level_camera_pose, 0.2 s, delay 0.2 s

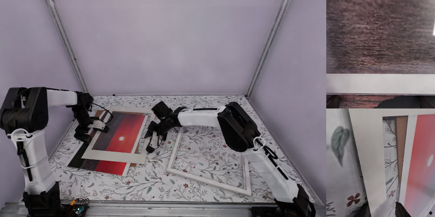R -85 629 526, -62 78 12, -76 -63 14, 29. L -395 633 555, 0 100 0, -10 0 -99, 89. Camera 650, -1 63 77, 100 2 0
R479657382438578512424437514029 L401658389500600500490500401089

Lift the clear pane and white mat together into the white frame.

R476656380419556515445417510030 L401659389499600500489500401089
